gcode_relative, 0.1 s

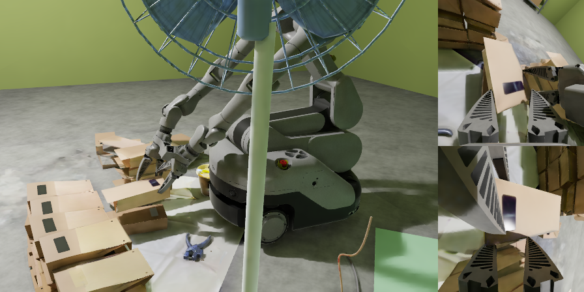R 599 -207 183, 40 4 -92, 91 10 40, 82. L 558 -113 213, 48 -49 -73, -17 -86 47, 101. Camera 862 1410 936, -33 -88 -34, -93 36 0

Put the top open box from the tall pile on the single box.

T1 G91 G1 X-0.3 Y-0.3 Z-6.2 A0.0 B0.0 C0.0 S81.9
T2 G91 G1 X0.0 Y-0.4 Z-6.0 A0.0 B0.0 C0.0 S100.1
